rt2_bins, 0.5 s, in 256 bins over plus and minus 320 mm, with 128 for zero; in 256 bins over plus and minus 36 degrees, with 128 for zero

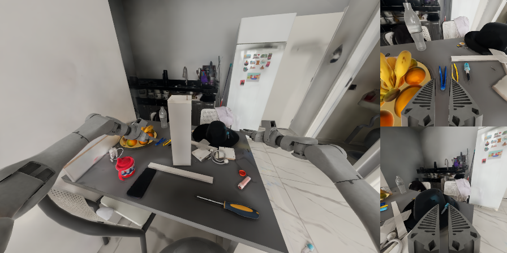R 700 -349 148, 91 28 -29, 28 -96 -6, 25. L 725 287 58, 64 -37 -68, -50 -87 0, 45. Base. Camera 38 26 524, 89 -1 -46, 0 -100 0

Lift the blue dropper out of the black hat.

0 162 133 99 149 189 85 199 128 128 128 128 128 128 156 128 128 128
